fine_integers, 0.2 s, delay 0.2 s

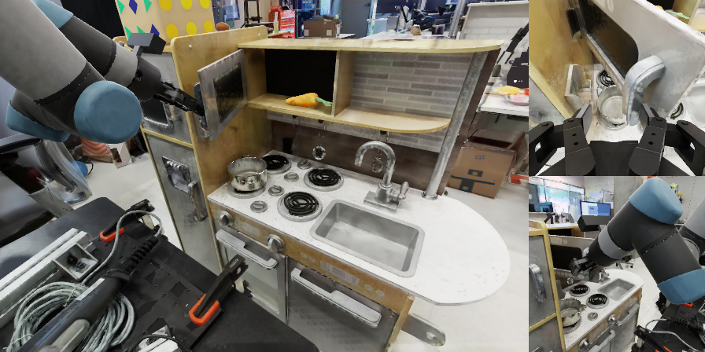R 541 183 386, 76 -3 -65, -4 -100 0, 54. Camera 195 -331 571, 63 55 -54, 63 -78 -5
54097,18264,38596,28335,-555,13154,5416

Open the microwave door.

53356,20980,38687,27953,-1657,12978,5401
